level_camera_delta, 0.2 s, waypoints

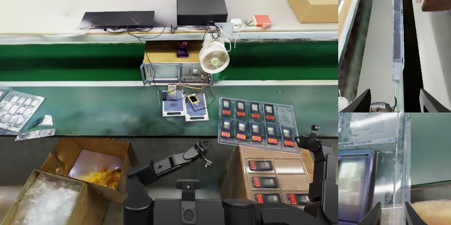R 711 1082 539, -9 72 68, 97 23 -12, 23. L 210 1088 522, 84 0 55, 0 100 -1, 49. Camera 1860, -2 83 56, 100 3 0

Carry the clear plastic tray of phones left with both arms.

R503501501500502500501 L528503514501499500501
